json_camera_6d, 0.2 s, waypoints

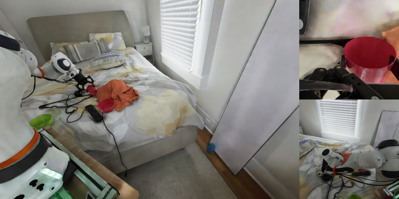R -518 -91 1051, 45 68 59, 71 -66 22, 72. Camera 527, -8 -81 -59
{"arm": {"position": [-0.518, -0.091, 1.051], "rotation": [-0.542, -0.318, 0.778, 0.713, -0.664, 0.225], "gripper": 0.072}}

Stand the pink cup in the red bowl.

{"arm": {"position": [-0.528, -0.124, 0.981], "rotation": [-0.564, -0.333, 0.756, 0.722, -0.642, 0.256], "gripper": 0.033}}
